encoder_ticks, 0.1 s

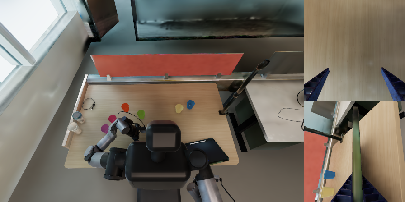R joints 72 -26 21 -118 -64 -50 -55, 53 -403 116, 72 -61 -34, -51 -13 -85, 15. L joints -16 49 -19 -128 67 86 130, 263 130 117, 2 -47 -89, -100 -3 0, 103. Camera -138 10 1294, 55 2 -84, -1 -100 -3
2864,1757,2283,702,1320,1481,1418,15,1862,2608,1835,597,2806,3028,3522,103

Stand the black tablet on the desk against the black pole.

2868,1702,2235,655,1293,1533,1408,0,1862,2608,1835,597,2806,3028,3522,103
